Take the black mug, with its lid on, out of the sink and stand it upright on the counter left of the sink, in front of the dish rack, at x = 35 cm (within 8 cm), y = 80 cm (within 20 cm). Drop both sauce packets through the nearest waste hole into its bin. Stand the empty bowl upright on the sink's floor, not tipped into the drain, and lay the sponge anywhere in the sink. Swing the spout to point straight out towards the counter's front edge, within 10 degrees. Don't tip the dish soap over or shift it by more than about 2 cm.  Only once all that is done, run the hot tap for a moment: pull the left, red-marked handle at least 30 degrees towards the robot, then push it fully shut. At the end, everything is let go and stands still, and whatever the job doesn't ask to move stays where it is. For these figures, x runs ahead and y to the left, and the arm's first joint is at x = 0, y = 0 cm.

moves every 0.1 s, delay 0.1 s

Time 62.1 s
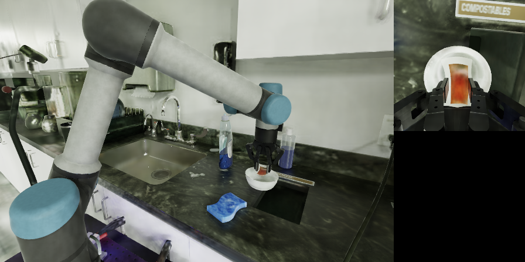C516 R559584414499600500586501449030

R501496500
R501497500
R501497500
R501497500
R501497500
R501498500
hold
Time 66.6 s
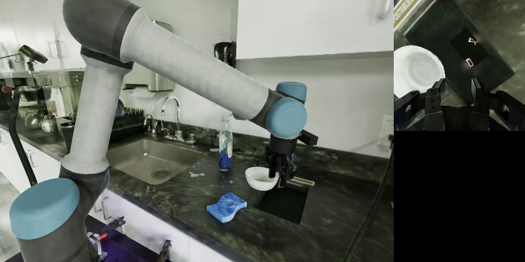C516 R562586395501599515513515402042

R485498514510521504500
R490499509506514503500
R495501504503506501500
R498502500
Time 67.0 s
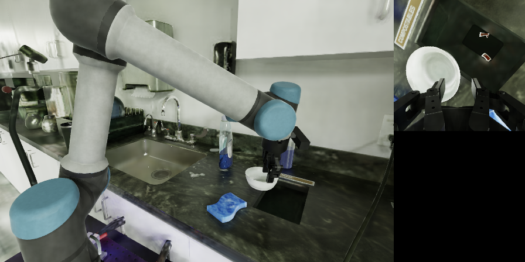C516 R558585399502597524493524403042

R499502499
R499501499
R499501500
R499501500
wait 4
R500505501
R500510502
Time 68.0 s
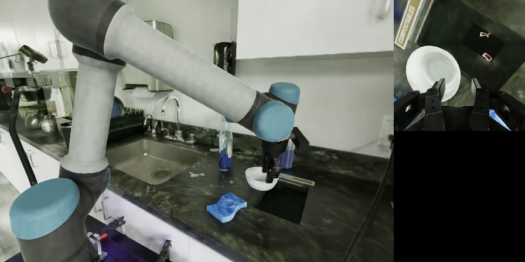C516 R558585399502597524493525403042

R500514503
R500515504
R499515504
R499516504
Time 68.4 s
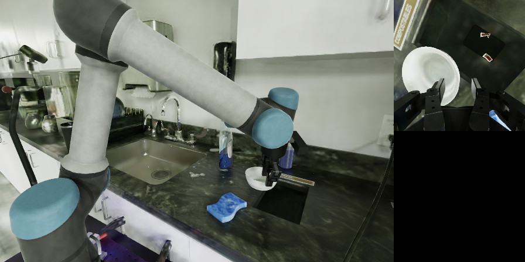C516 R558589400502597525493525403042

R499516504
R500516505
R499511504
R499507503
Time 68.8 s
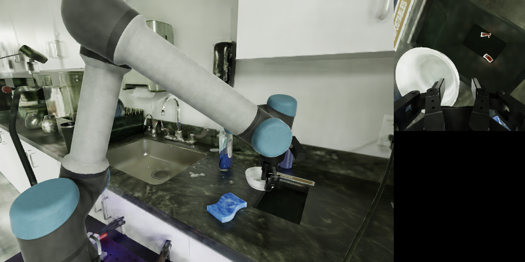C516 R558594401502597525493525403042

R499503501500500501460
R500503501500500501460
R500502501500500501460
R501502501499500500476
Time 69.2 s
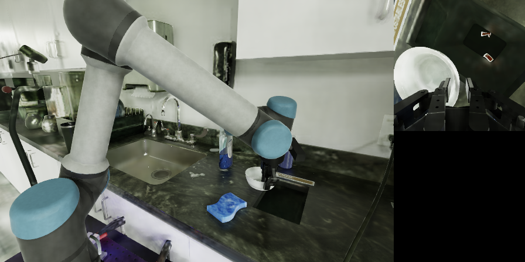C516 R558594401502597525493525403009

R501501501499500500491
R501501501500500500491
R493486503500500501491
R485471505
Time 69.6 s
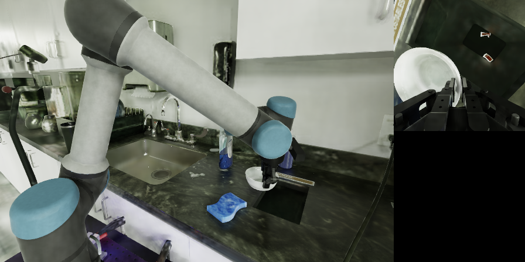C516 R557594401502597524493524403009

R470462510
R461465514
R453468517
R453468517
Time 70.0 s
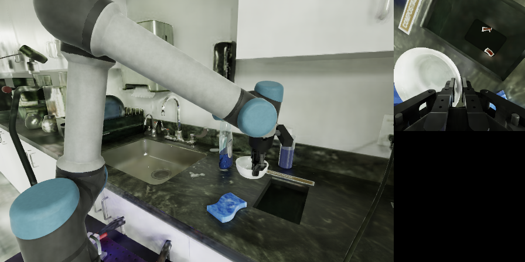C516 R545581405501597524493524403009

R452468517
R452468516
R452468516
R452468516
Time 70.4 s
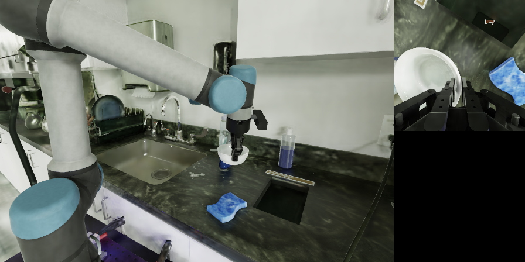C516 R528570411501597524493524403009

R452468517
R451469517
R456472515
R460475513
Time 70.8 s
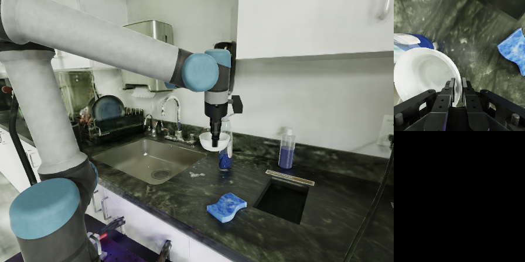C516 R511559418501597524493524403009

R477485507
R489494503
hold
hold
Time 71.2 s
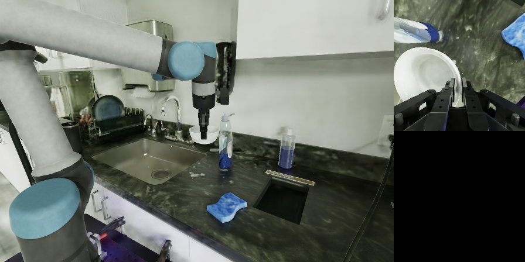C516 R505556419501597524493524403009

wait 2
R499504505500499500491
R495517519500495500491
R487537538500489500491
R475556556500482500491
R460572568500477500491
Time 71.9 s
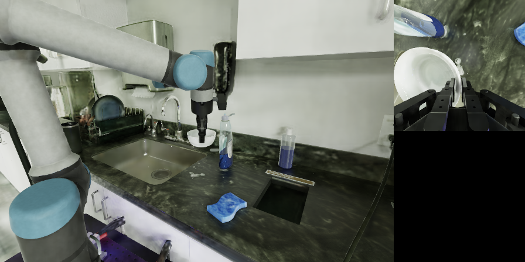C516 R501566431499597524504524403009

R443583573500474500491
R426590571500473500491
R412590562500472500491
R404587550500473500491
